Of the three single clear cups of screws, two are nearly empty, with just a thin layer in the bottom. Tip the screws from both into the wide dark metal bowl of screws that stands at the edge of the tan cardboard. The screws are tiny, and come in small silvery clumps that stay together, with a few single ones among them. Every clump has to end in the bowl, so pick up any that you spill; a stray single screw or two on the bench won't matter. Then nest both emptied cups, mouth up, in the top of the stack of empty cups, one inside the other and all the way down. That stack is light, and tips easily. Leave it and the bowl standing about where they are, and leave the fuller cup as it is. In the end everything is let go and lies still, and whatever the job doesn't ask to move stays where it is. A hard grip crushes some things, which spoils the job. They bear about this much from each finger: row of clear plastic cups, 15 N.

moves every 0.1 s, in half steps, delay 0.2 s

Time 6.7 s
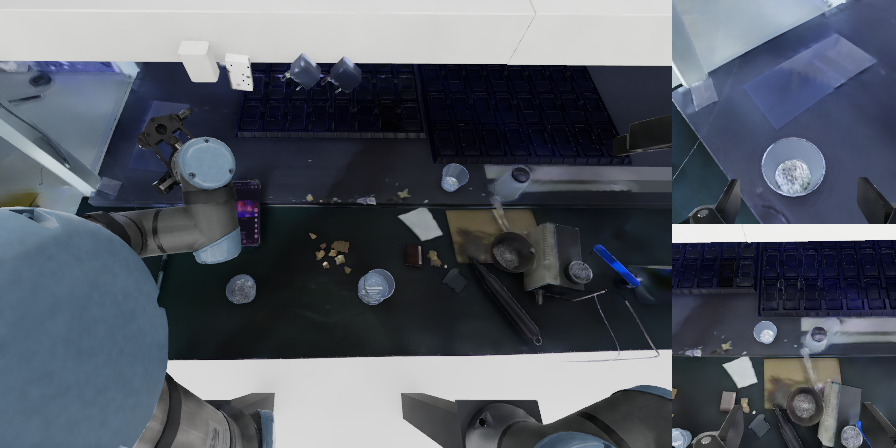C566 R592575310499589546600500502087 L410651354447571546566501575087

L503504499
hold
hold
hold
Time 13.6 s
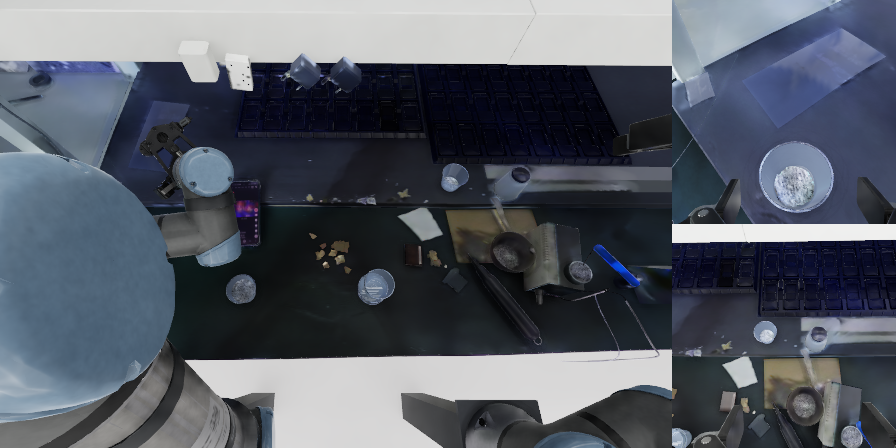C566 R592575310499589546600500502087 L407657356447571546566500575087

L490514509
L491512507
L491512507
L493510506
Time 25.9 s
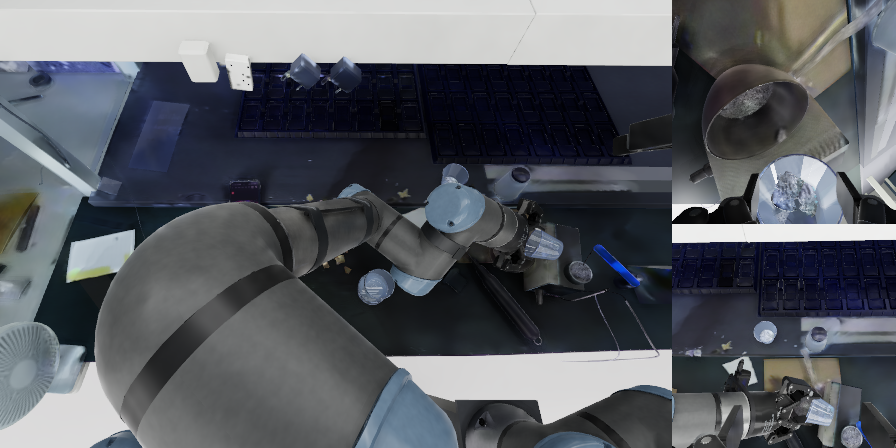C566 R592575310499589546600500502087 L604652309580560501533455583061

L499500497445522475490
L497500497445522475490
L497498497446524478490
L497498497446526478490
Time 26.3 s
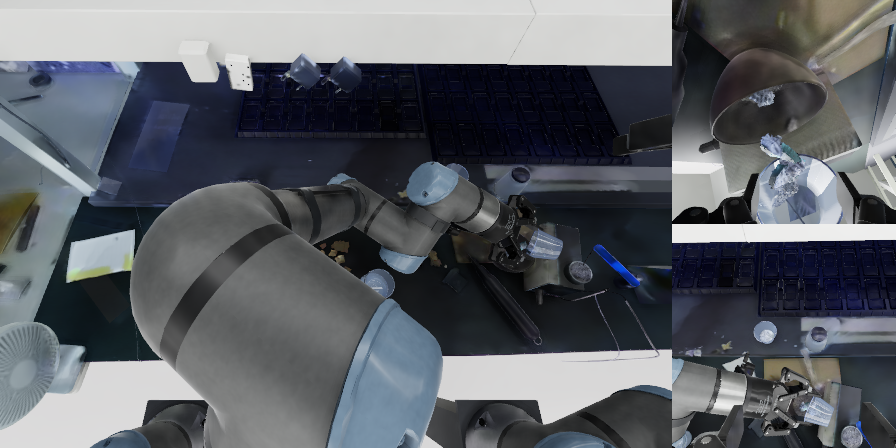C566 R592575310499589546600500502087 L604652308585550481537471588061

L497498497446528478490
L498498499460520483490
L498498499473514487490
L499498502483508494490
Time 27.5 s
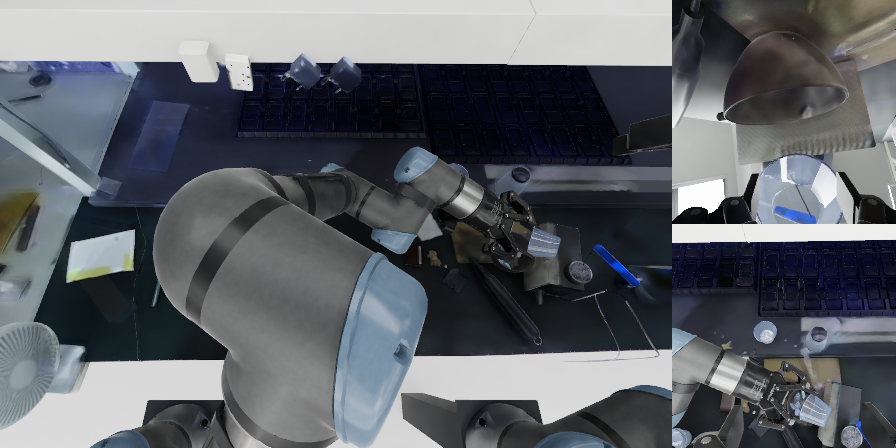C566 R592575310499589546600500502087 L603650308586540468541483590061

L484466496548474525490
L484466496548474525490
L482466495548476527490
L482466495548478527490
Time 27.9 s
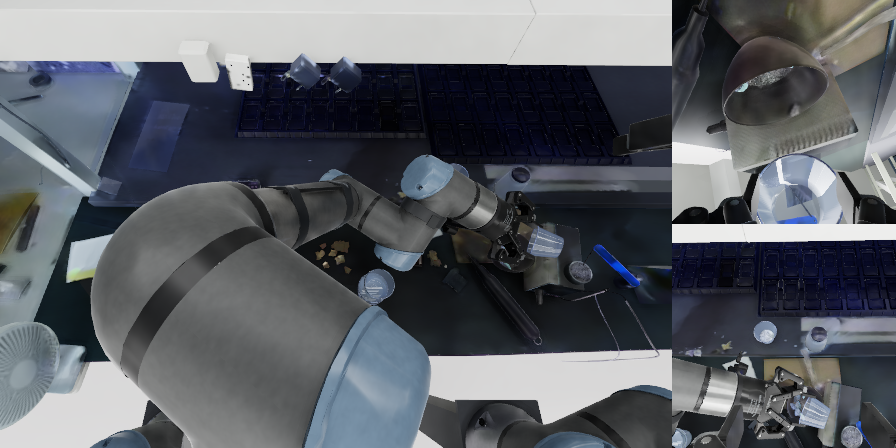C566 R592575310499589546600500502087 L601646308583554489533467588061

L482464495549478529490
L482464495548480531490
L481464495548482531490
L485470494538488525490
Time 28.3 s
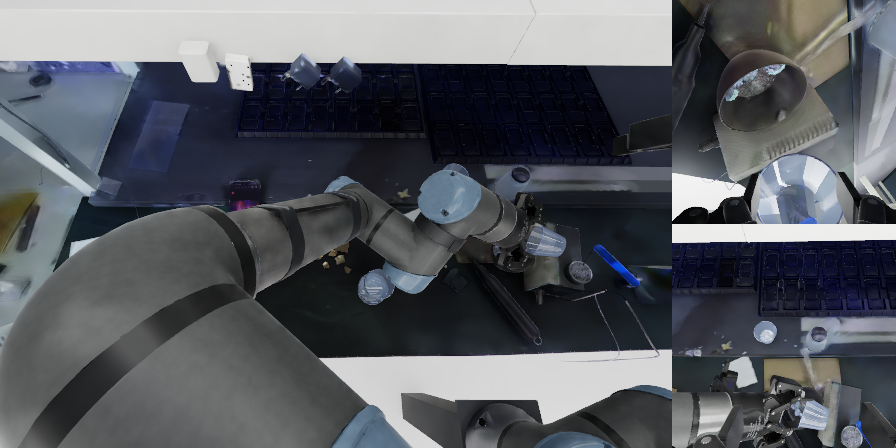C566 R592575310499589546600500502087 L599643307576564509530453583061

L489480496526492516490
L493486495515496510490
L497492497507498505490
L497496497
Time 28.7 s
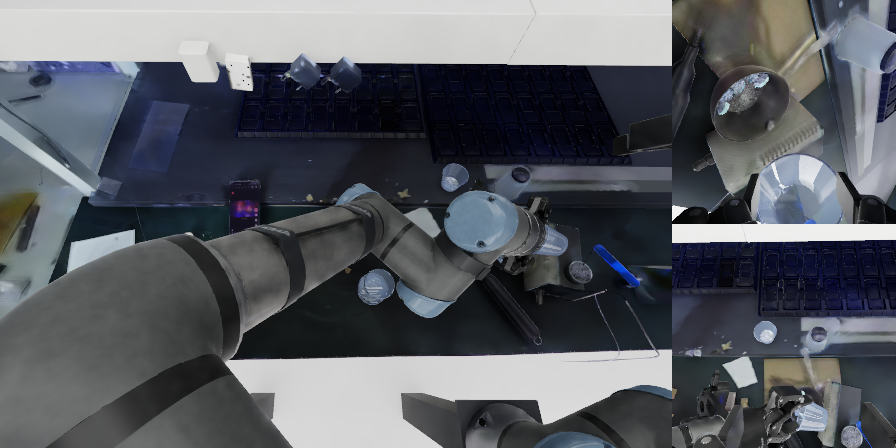C566 R592575310499589546600500502087 L597639307569569522531444577061

L499496497
hold
hold
hold
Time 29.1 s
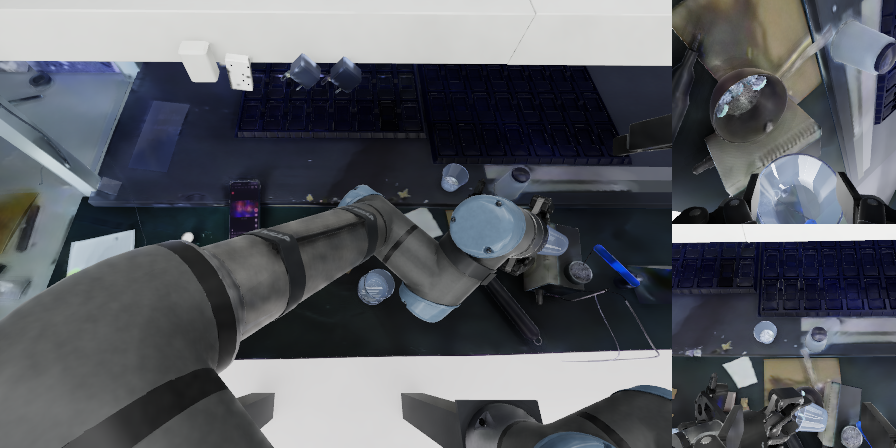C566 R592575310499589546600500502087 L597639307568569523531444577061

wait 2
L498502499502500501490
L491502496506502502490
L479502494514506508490
L463500490524512511490
L446500486532518517490
L431500480540522524490
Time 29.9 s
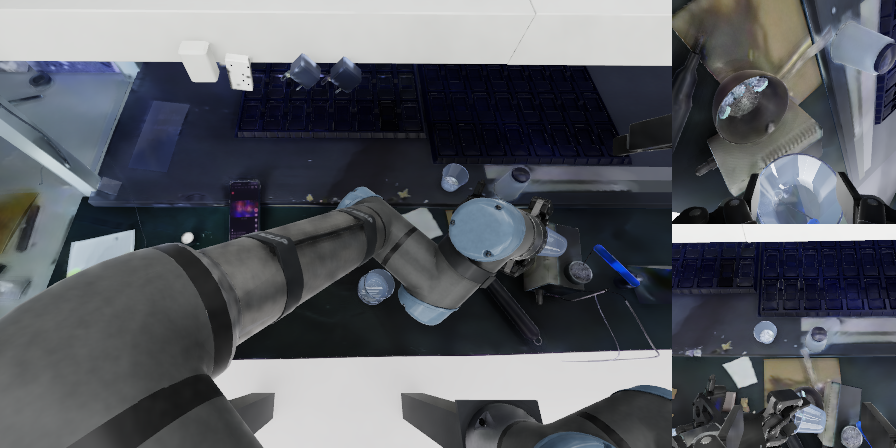C566 R592575310499589546600500502087 L595639306567570525533442574061

L413500476549528529490
L400502471555532536490
L384502467562536541490
L373502462564540546490
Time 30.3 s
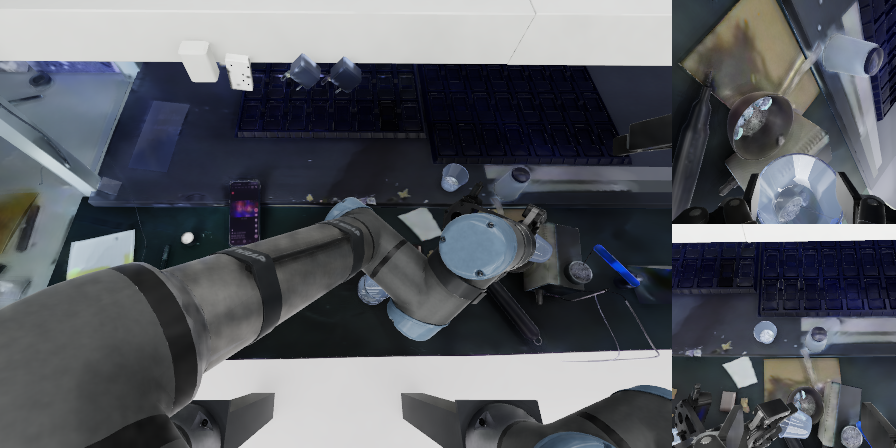C566 R592575310499589546600500502087 L587639304563571531546434560061

L362504458566542551490
L354504455567544555490
L347504453565546559490
L343506451564546563490
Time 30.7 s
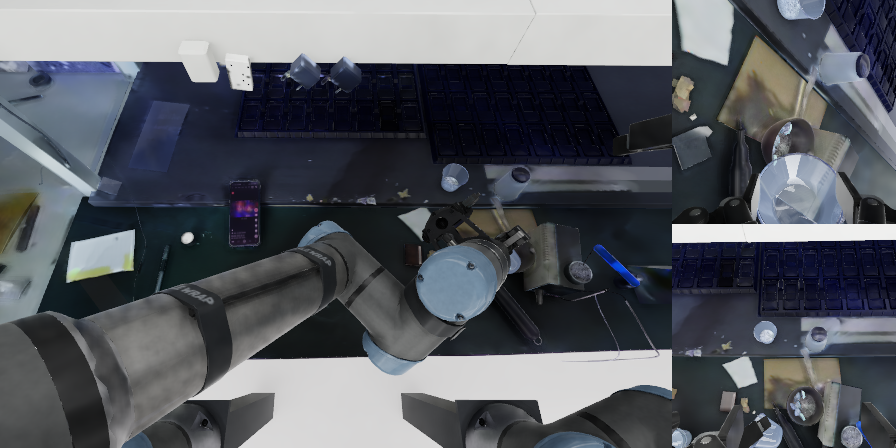C566 R592575310499589546600500502087 L571640299555573541567433532061

L339506450563546565490
L339506450559546565490
L341506450554544566490
L348508451551542564490
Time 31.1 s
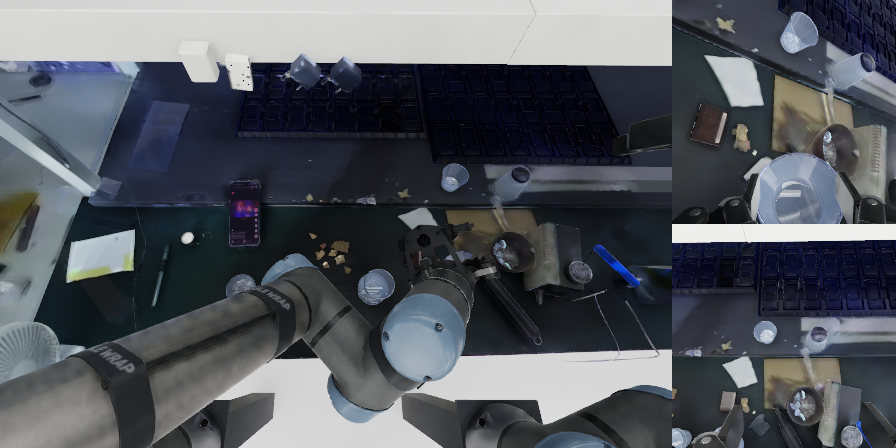C566 R592575310499589546600500502087 L552640293544574551586448501061

L357508454545540562490
L369508457540536558490
L382506462534532551490
L399506466528526545490
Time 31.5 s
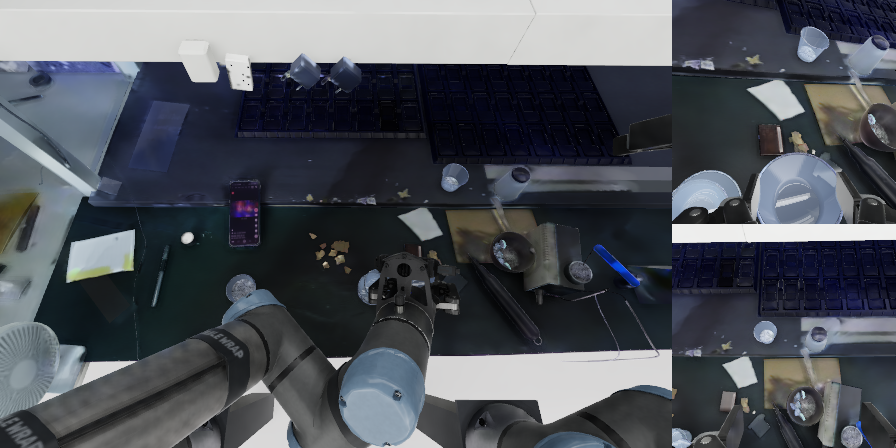C566 R592575310499589546600500502087 L534641287534573559594475477061

L418504473523520536490
L441504480516514525490
L462502488511510517490
L479500494507506511490
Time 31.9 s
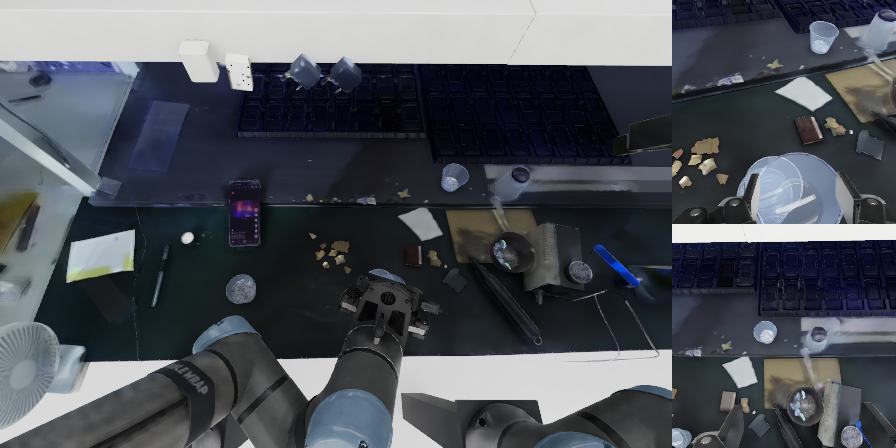C566 R592575310499589546600500502087 L522642283528571564594495465061

L491500496504504506490
L496500499
hold
hold
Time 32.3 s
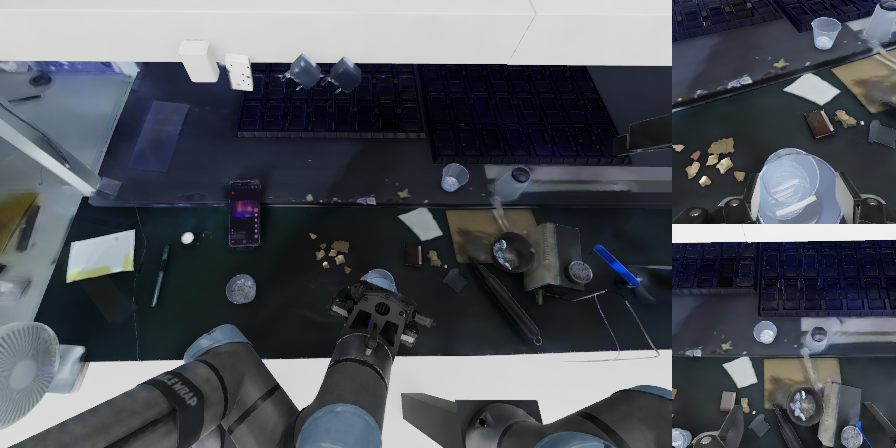C566 R592575310499589546600500502087 L520642282527571565593500463061

hold
hold
hold
L503504510
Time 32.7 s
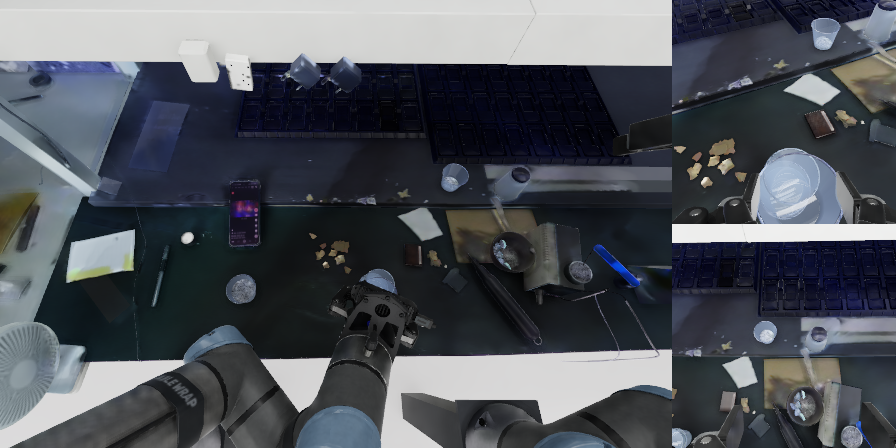C566 R592575310499589546600500502087 L520642282526571566593501462061

L506506519
L506508528
L510508536
L511510538
L511510538
L508508531
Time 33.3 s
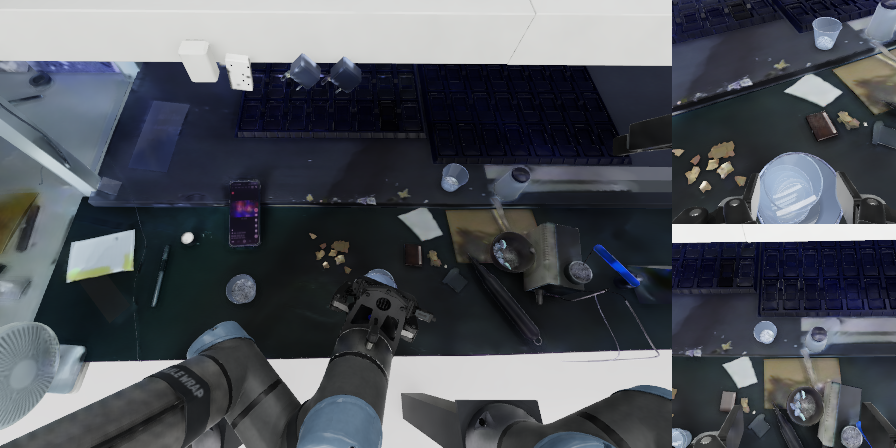C566 R592575310499589546600500502087 L521643285526571566593501462061

L507510526
L506512524
L505514521
L504516517
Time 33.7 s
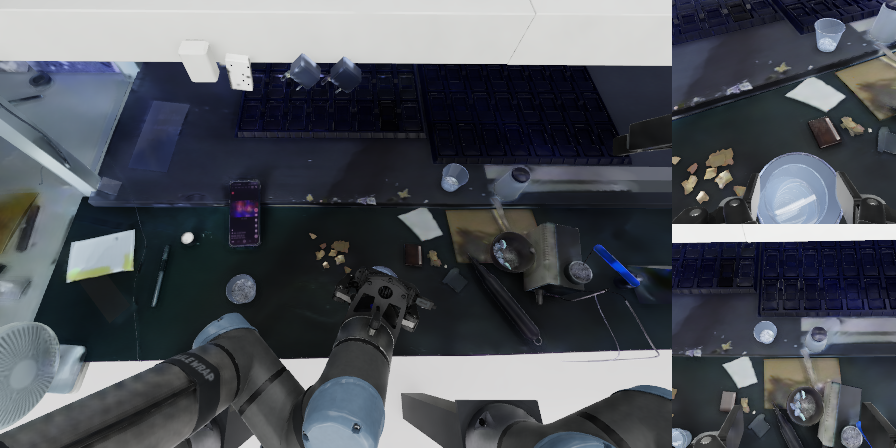C566 R592575310499589546600500502087 L522645289526571566593501462061

L504518512
L503518510
L502518507
L500516504
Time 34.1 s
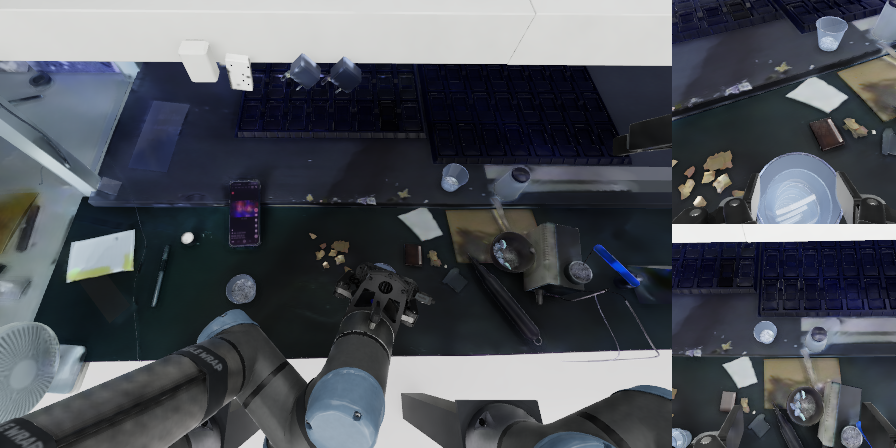C566 R592575310499589546600500502087 L522647290526571566593500462061

L501516503
L499516502
L500514500
L500514500
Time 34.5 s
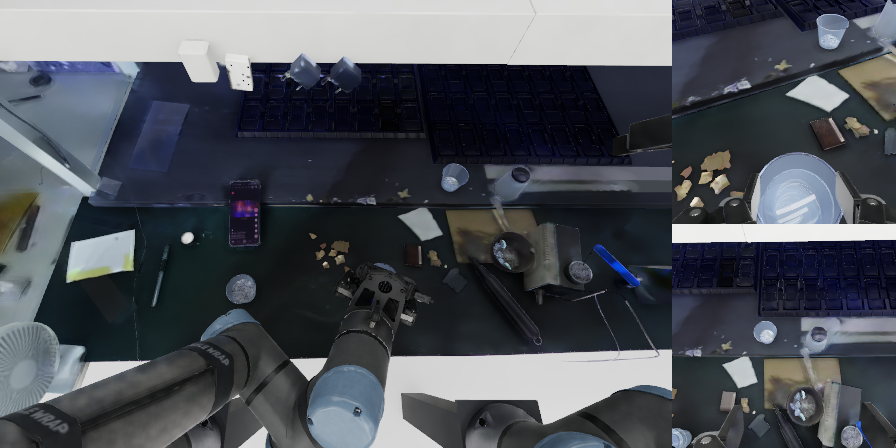C566 R592575310499589546600500502087 L522649291527571566593500462061

L500512500
L500510500
L500508500
L500508500
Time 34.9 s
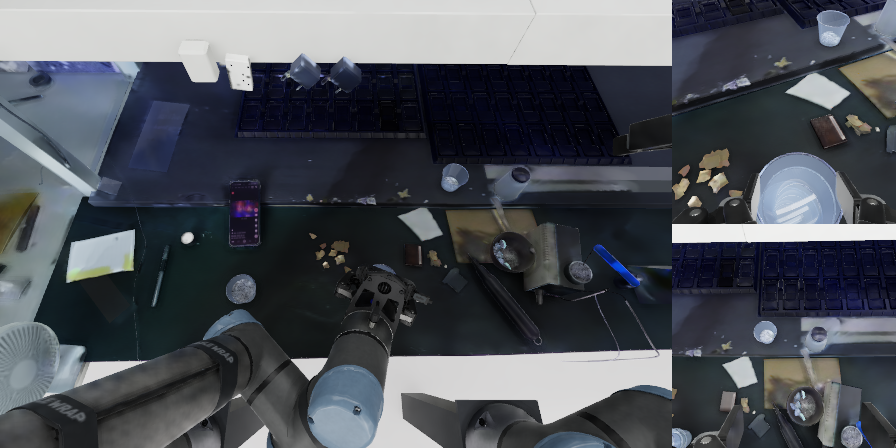C566 R592575310499589546600500502087 L522651291527571566593500462061

L500508500
L500508500
L500508500
L500508500
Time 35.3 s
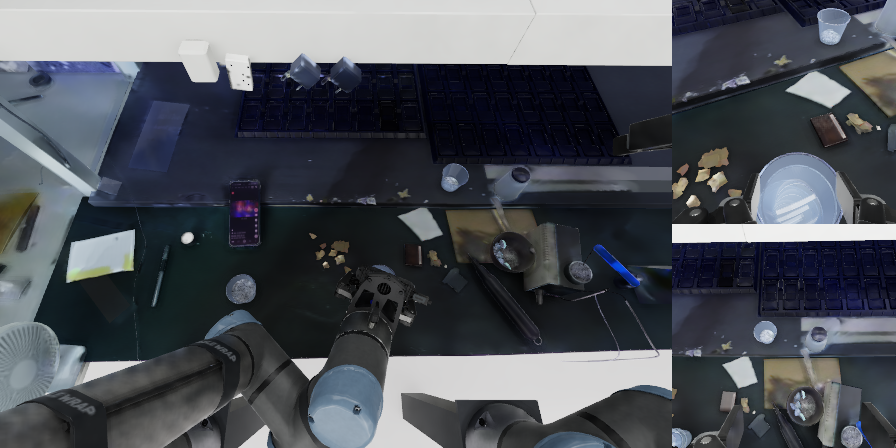C566 R592575310499589546600500502087 L522652291527571566593500462061

L500508500
L500508500
L500508500
L500508500
